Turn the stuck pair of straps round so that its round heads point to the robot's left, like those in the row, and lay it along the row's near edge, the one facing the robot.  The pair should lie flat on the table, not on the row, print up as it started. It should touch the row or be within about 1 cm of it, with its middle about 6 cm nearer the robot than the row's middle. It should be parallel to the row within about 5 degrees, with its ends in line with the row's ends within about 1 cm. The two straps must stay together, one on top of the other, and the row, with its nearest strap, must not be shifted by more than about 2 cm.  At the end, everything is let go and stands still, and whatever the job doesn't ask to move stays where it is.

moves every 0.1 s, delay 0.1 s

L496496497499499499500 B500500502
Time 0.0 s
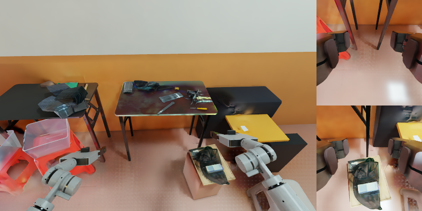C540 R608702420500565576600499501101e619650256 L394726401498568573600500502102e390654238 E500539

R502502499 L492494493497497499500
R502502499 L491491493496497499500
R502501499 L491491493496497499500
L490490494497497499500
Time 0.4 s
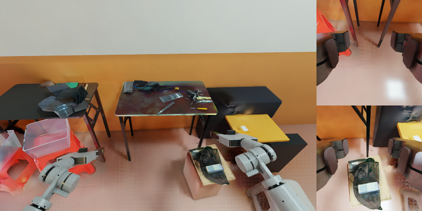C540 R608702420500565576600499501101e619650256 L391724398497571570600499506102e390654239 E500539

L491491493497497498500
L491491493496497498500
L491492494496497499500
L491491495497497499500
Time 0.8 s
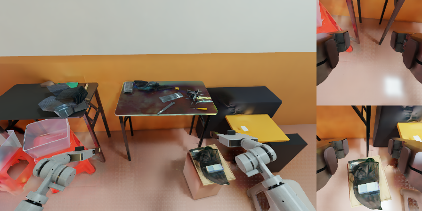C540 R608702420500565576600499501101e619650256 L388720396496575566599497510102e388653241 E500539

L491491493497497499500
L491491493497497499500
L491491494497497498500
L490491493496496498500
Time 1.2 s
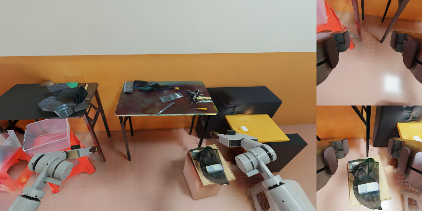C540 R608702420500565576600499501101e619650256 L384716393495578562599495514102e387653245 E500539

L490490493496496499500
L491490494497497499500
L491491494497497499500
L491492494497497499500e506498511
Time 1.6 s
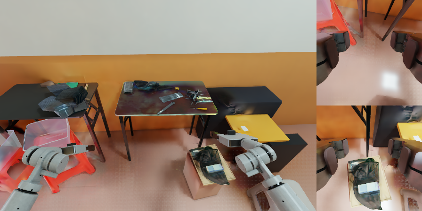C540 R608702420500565576600499501101e619650256 L380712390493581558598495519102e387652250 E500539

L491491494497497498500e507498511
L492491493496497498500
L491490494496497499500
L490490494497497499500
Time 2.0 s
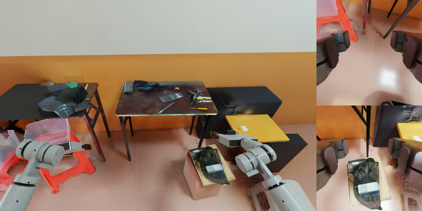C540 R608702420500565576600499501101e619650256 L376709388492584553597494524102e391651255 E500539

L490490494497497499500e529498516
L494491493497496497500
L492491494497496498500
L493492494497496498500e496495514
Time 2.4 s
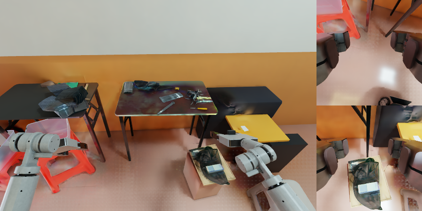C540 R608702420500565576600499501101e619650256 L373705385492587549596493528102e398650261 E500539

L492491494497497499500e491495514
L490490494496497499500e494494515
L490490494496497499500e494493516
L489490494497497499500
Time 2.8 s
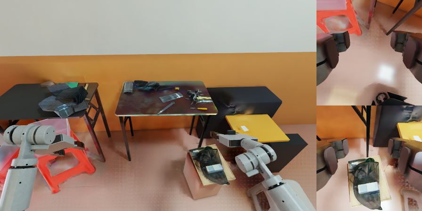C540 R608702420500565576600499501101e619650256 L370701383492589545595493532102e398648267 E500539

L490491493497496498500
L490490493496496499500
L491491494497497499500
L491491495497497499500e504492516
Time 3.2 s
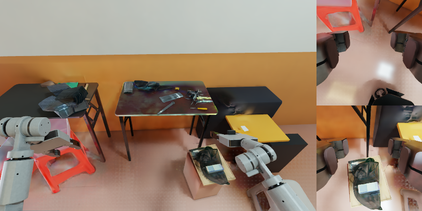C540 R608702420500565576600499501101e619650256 L366697380492591541593492536102e396645273 E500539

L490491493496497499500e506491518
L492490494497497498500
L490490494497497498500
L490491493496496499500
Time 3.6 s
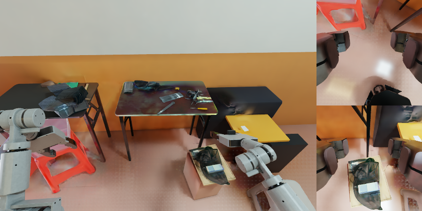C540 R608702420500565576600499501101e619650256 L362693377492593535591492541102e397641280 E500539

L490490493496496499500e501489517
L490490493497497499500e503489516
L492491494497497499500
L491491494497497499500
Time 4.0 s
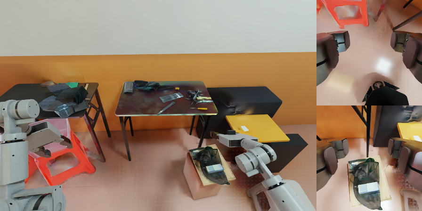C540 R608702420500565576600499501101e619650256 L359690375492595531589493545102e396638286 E500539

L491491494496497498500
L489490493496496499500
L489490493497496499500e500488515
L490490493497497499500e501487515
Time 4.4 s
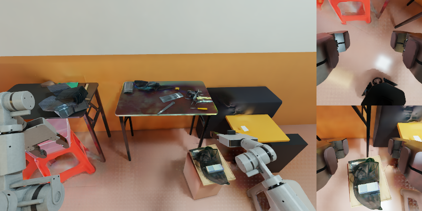C540 R608702420500565576600499501101e619650256 L354686372492596525586494550102e394633292 E500539

L491490493496497498500
L490490493496497499500
L490491494497496499500
L491491493497496499500
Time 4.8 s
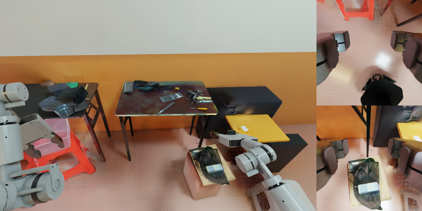C540 R608702420500565576600499501101e619650256 L351682370494598521585494553102e393628296 E500539

L490490493496497499500
L490490493496497499500e496486513
L489490493497496499500e497486512
L490490493497496499500
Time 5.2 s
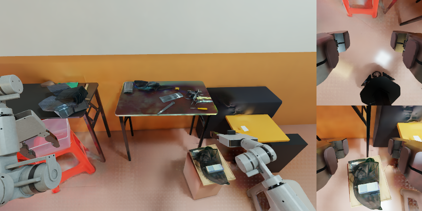C540 R608702420500565576600499501101e619650256 L348679368495599516582495557102e390624301 E500539

L491491493496497498500
L490490493496497498500
L490490493497496499500
L490491493497497499500
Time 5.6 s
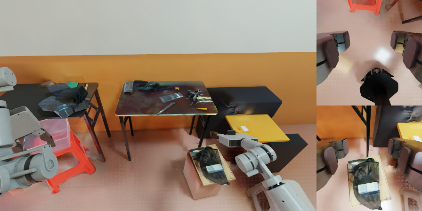C540 R608702420500565576600499501101e619650256 L344675365497599511580496560102e387618305 E500539

L490491492496497499500
L489490492496496499500
L489490492496496499500
L489490492496496499500
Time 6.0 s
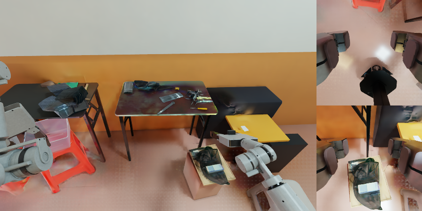C540 R608702420500565576600499501101e619650256 L340671362498600506577498564102e383613308 E500539

L490490492496497499500
L490490493497497499500
L490491493497496499500
L494495495498497500500
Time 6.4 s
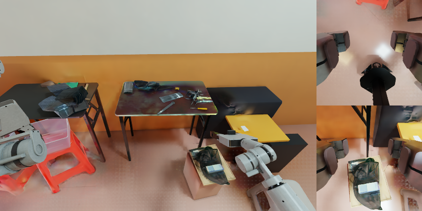C540 R608702420500565576600499501101e619650256 L336667360500600500574500567102e379608310 E500539

L498498498
L499499498
L499500497
L499500498
L499500498
hold
B503498494
B506497489
B509495483
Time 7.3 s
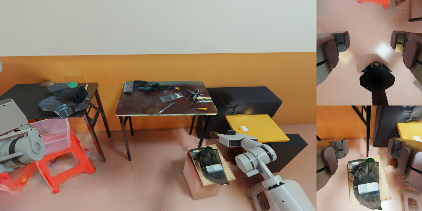C540 R608702420500565576600499501101e619650256 L336667359500600500573500568102e378607311 E500539

B511494481
B512494478
B513493477
B513494476
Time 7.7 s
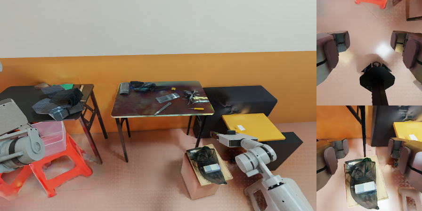C539 R609701419502565576600499498101e615649255 L335665366500600500575500566102e376605316 E500539

B513493476
B513493476
B512493476
B512493476
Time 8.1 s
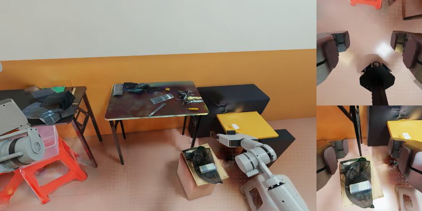C540 R610703419501565576600499500101e618651255 L337667363500600500574500567102e377607313 E500539

B512494476
B513494476
B513494476
B513493476
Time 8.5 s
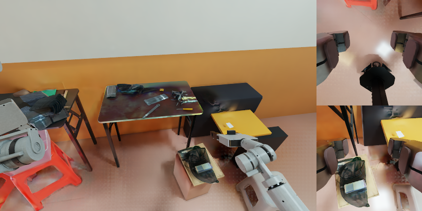C540 R609702419501565576600499500101e617649255 L336666362500600500574500567102e377606312 E500539

B513493476
B513493476
B513493476
B512494476
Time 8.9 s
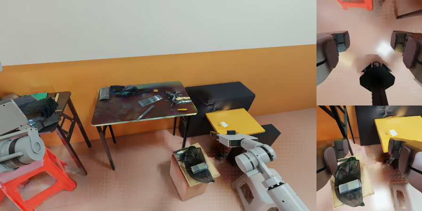C540 R605704421501565576600499499101e612651257 L331668366500600500575500566102e372608317 E500539

B512494476
B512494476
B513493476
B513493476
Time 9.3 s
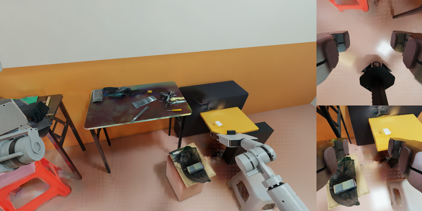C541 R611709419500565576600499501101e622657256 L339674359500600500573500568102e381614310 E500539

B513493476
B513493476
B513494476
B513494476
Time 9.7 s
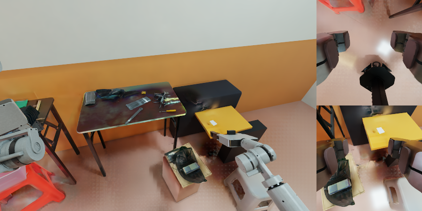C540 R608704417501565576600499500101e616652253 L334668361500600500574500567102e375608311 E500539

B513494476
B513494476
B512493476
B512493476
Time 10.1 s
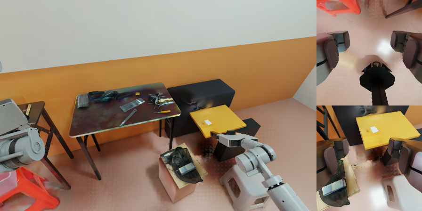C540 R611703421502565576600499499101e618651257 L338667367500600500575500566102e378607317 E500539

B512493476
B513494476
B513494476
B513494476
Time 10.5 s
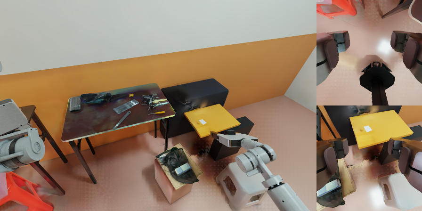C540 R607702417501565576600499500101e615650253 L334666361500600500574500567102e375606312 E500539

B513494476
B513494476
B513493476
B513493476
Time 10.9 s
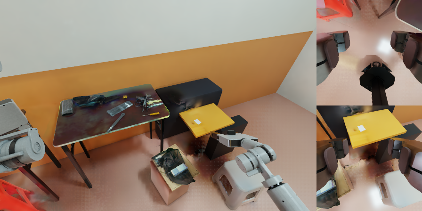C540 R610703419501565576600499500101e619650255 L337667362500600500574500567102e378607313 E500539

B513493476
B513494476
B513494476
B512494476
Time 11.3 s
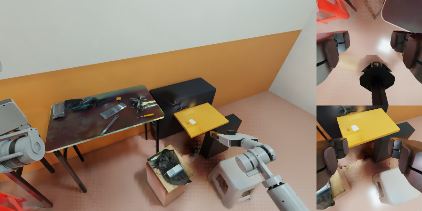C539 R610697420501565576600499499101e618645256 L336662364500600500574500567102e377602315 E500539

B512494476
B512494476
B513494476
B513494476
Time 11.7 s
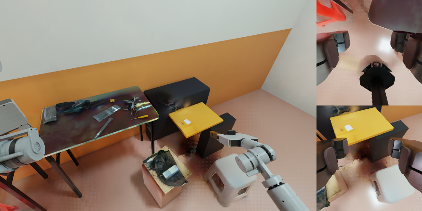C539 R609699419501565576600499499101e617647255 L336664363500600500574500567102e377604314 E500539

B513494476
B513493476
B513493476
B513493476
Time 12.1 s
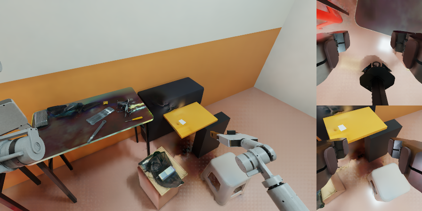C539 R608700422501565576600499499101e616647258 L335664366500600500575500567102e375604317 E500539

B513494476
B513494476
B513494476
B513494476
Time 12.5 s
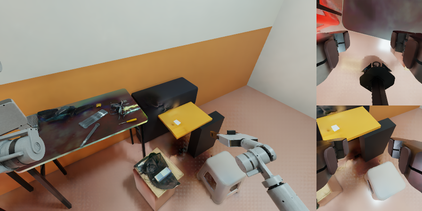C540 R605702416502565576600499499101e612650252 L332666362500600500575500566102e372606312 E500539

B513494476
B513494476
B513494476
B513494476
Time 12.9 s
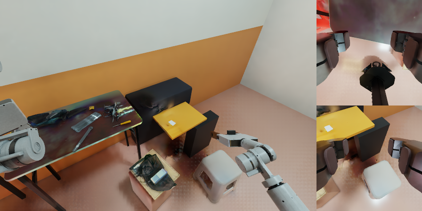C540 R607700421501565576600499500101e615648257 L334664365500600500574500567102e375604316 E500539

B513494476
B513494476
B513494476
B513494476
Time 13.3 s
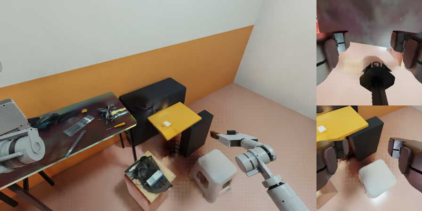C540 R608700422500565576600499500101e617648258 L335664363500600500574500567102e376605314 E500539

B512494476
B512494476
B512494476
B513494476
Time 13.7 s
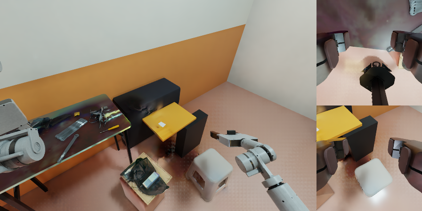C540 R610702418502565576600499499101e617649254 L336666364500600500575500566102e377606314 E500539

B513494476
B513494476
B513494476
B513494476
